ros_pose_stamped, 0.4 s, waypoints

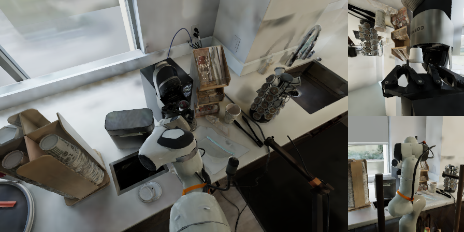R 604 -326 354, 61 -74 -27, 77 63 0, 50. Camera 197 -61 958, 51 -27 -82, -47 -89 0
pose: {position: {x: 0.6041, y: -0.3259, z: 0.3541}, orientation: {x: 0.343, y: 0.721, z: -0.256, w: 0.545}}
gripper: {position: 0.0499}

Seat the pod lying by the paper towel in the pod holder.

pose: {position: {x: 0.6633, y: -0.3300, z: 0.3561}, orientation: {x: 0.334, y: 0.709, z: -0.265, w: 0.562}}
gripper: {position: 0.0380}
